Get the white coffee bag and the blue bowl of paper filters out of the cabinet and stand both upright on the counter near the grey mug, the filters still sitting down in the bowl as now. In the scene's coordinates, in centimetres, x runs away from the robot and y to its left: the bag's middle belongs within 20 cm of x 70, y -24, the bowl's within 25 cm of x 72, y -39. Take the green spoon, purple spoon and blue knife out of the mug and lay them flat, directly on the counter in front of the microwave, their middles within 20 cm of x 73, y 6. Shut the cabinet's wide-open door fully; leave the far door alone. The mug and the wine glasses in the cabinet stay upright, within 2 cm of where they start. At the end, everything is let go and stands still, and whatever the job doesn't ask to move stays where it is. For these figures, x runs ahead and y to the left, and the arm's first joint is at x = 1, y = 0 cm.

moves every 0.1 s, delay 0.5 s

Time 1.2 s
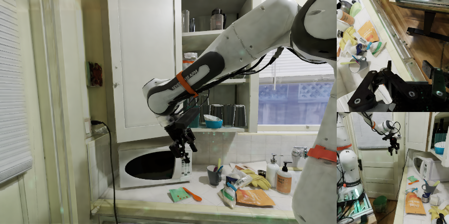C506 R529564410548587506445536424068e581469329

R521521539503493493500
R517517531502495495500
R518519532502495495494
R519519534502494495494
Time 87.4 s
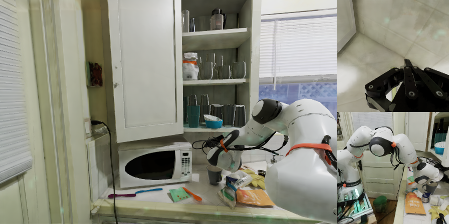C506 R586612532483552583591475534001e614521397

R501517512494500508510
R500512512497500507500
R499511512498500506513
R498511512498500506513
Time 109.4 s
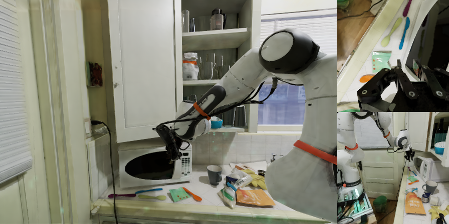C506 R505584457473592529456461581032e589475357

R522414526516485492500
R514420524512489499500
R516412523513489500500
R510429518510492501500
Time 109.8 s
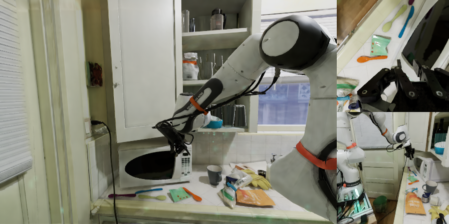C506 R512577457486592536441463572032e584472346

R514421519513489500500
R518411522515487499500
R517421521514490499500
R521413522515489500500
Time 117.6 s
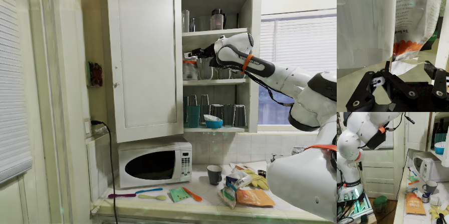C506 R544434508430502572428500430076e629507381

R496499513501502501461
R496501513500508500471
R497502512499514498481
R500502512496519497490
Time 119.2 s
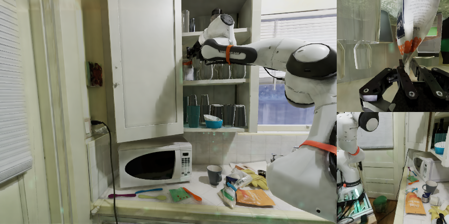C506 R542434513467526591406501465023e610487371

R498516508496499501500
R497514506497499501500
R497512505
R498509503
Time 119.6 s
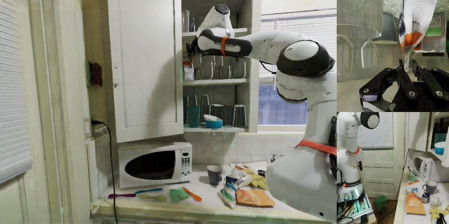C506 R544431512474532591404502472023e603484371

R499507502
R499505501
R499503501
R499502500
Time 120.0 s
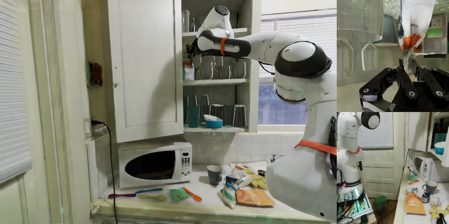C506 R544433514474533591404500472023e603485371

hold
hold
hold
hold
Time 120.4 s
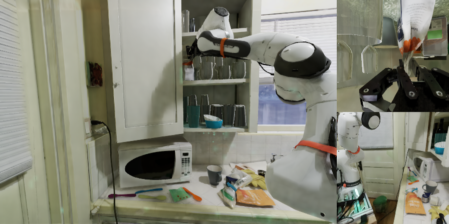C506 R543434514474534590404499472023e603485372

hold
R500498499
R500498499
R500498499
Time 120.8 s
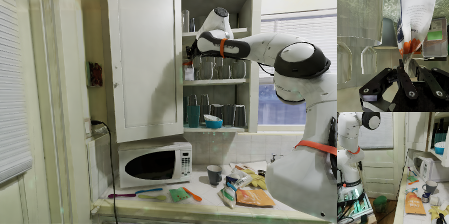C506 R543435515473535590404499472023e603485372

R500498499
R500498499
R500498499
R500498499
Re493492490
Re484484481
R502498500e473478473
R504496499502503498500e464476468
R504494497502504497500e460479470
R504493497502504498500e461484475
R503493497502502500500e467490482
R500497500
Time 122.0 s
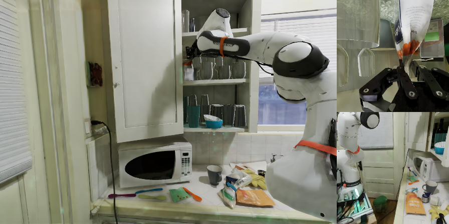C506 R542436515469535588405497468023e601483370

R498502503
R495507505500497501500
R494508505499497501500
R494505503
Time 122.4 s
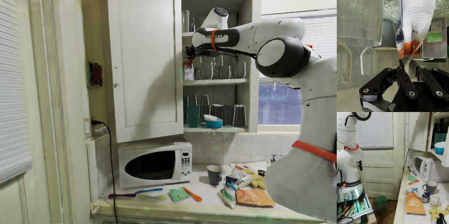C506 R543435514474536590404500472023e591478363

R494501501
R495499501
R495499500
R496498500
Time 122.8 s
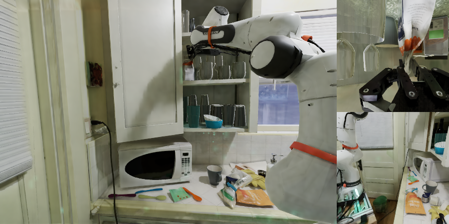C506 R545434514475534591404500473023e587476359

R498498500
R500498501
R501498501
R501498501
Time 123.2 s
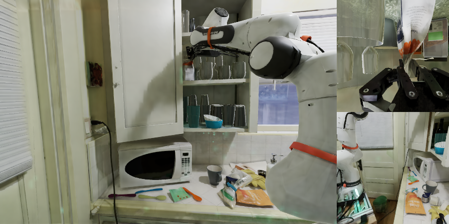C506 R544435514474535590404500472023e587476360

hold
hold
hold
hold
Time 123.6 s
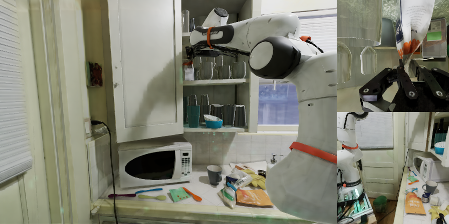C506 R543435514473534590404500472023e587477360

R500502499
R500501499
hold
hold
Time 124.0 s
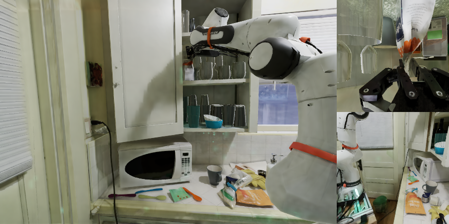C506 R543435515473534590404499471023e587477361

hold
hold
hold
R500500501501500500516
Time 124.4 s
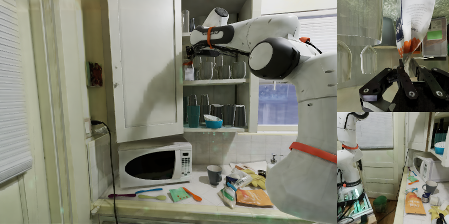C506 R543435515473534590404499471023e587477361

R500500502501500499516
R499500506501500499513
R498500509
R497500512
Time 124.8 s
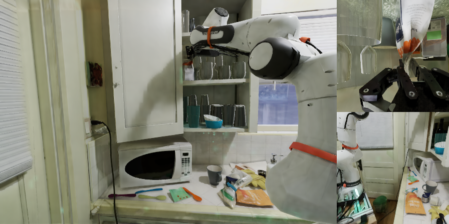C506 R543435515473535590404499471023e587477361

R496500513
R497500511
R498499509
R499498506500501502460
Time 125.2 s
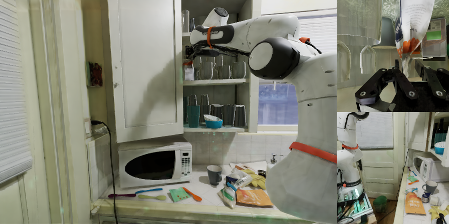C506 R543435515473535590404500471040e587477361

R500498503500502502460
R500498502500502501463
R500499501500502501473
R500499501500502501482
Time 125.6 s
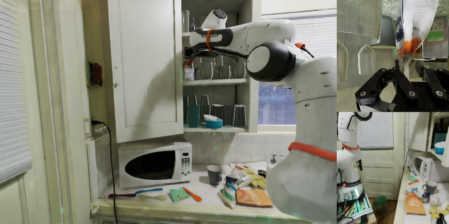C506 R542435518472534590405502470040e587479365

R500499501500502501486
R501499501500501501486
R501499500500501501486
hold
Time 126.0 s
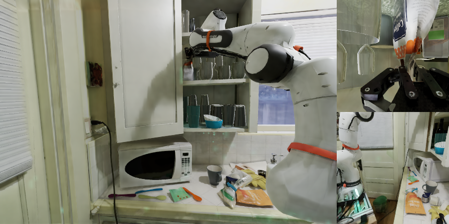C506 R541435519472534590405501470016e587480366

hold
hold
hold
hold
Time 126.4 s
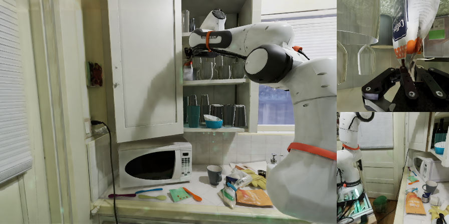C506 R541435519473534590404500471013e586480367

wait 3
R500497500
R500495499
R500492499
R499488499
R499489500
R499492502
R499495503
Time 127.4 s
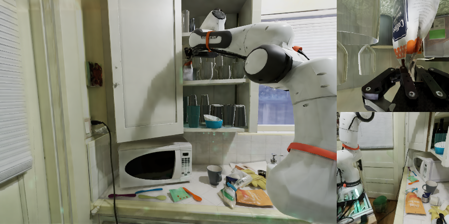C506 R542435519473534590404500472013e586480367

R500497503
R499498502
R499498501
R499498501
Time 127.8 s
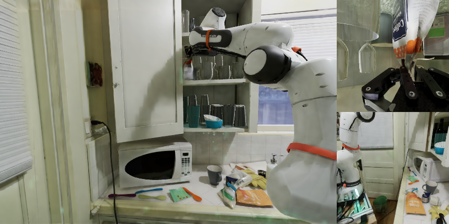C506 R542433518474535590404500472013e586481368

R499498500
hold
hold
hold
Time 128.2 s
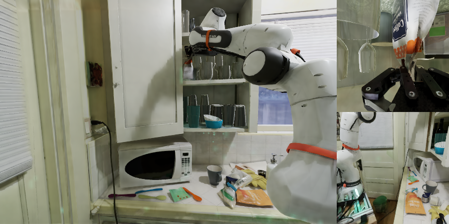C506 R542433519473534590404500472013e585481369

hold
hold
R504500492
R509499485
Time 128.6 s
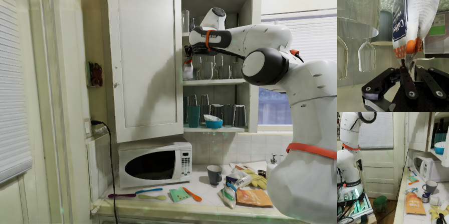C506 R542432519473534590404500472013e585482369

R512498475
R514499465
R511501456
R509505451500501497490
R508510448500502496490
R510513448500503496490
R515515449501504496490
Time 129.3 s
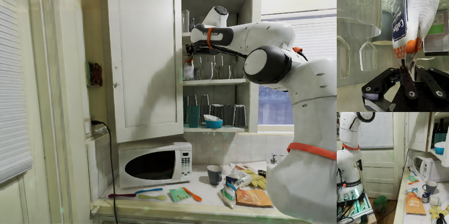C506 R543431516472534590404498471013e586480366

R522516451501505497490
R526513455501507497490
R527510458502508498490
R525509461502508498490
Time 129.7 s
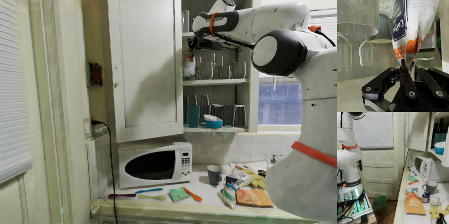C506 R543427504468534589406497467013e585473352

R522510463502508498490
R521516466501508499490
R520523469501508499490
R520536474500508500490
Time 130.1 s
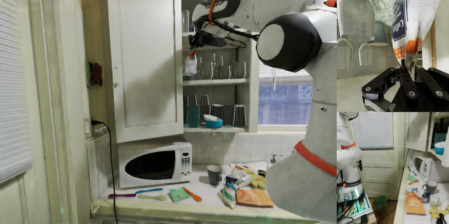C506 R543428490469535588406498467013e580470336

R519546478500509500490
R519542484500508501490
R518545488500508501490
R518547491500508502490
